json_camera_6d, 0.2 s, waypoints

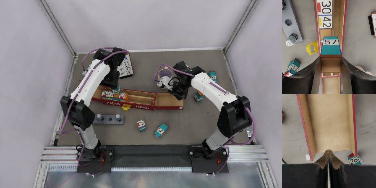R 211 24 937, -23 41 88, 31 -83 47, 1. L -148 -50 897, -28 31 91, 15 -92 37, 35. Camera 965, -5 -49 -87
{"right": {"position": [0.211, 0.024, 0.937], "rotation": [-0.923, -0.379, -0.066, 0.307, -0.829, 0.467], "gripper": 0.001}, "left": {"position": [-0.148, -0.050, 0.897], "rotation": [-0.949, -0.241, -0.204, 0.155, -0.918, 0.365], "gripper": 0.035}}

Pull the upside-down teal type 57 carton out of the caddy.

{"right": {"position": [0.166, -0.003, 0.908], "rotation": [-0.851, -0.438, -0.290, 0.317, -0.868, 0.382], "gripper": 0.035}, "left": {"position": [-0.085, -0.054, 0.897], "rotation": [-0.956, -0.291, -0.027, 0.265, -0.901, 0.342], "gripper": 0.024}}
